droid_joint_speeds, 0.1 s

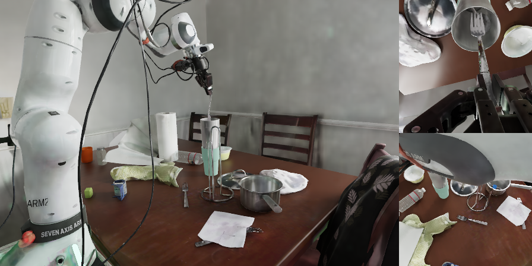R joints 1 14 16 -89 -19 119 44, 701 140 399, 33 -14 -93, 35 94 -1, 16. Camera -122 -620 443, 69 70 -21, 71 -71 -4

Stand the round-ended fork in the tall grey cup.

[0.00, 0.05, -0.02, -0.25, -0.07, 0.29, 0.10, 1.00]
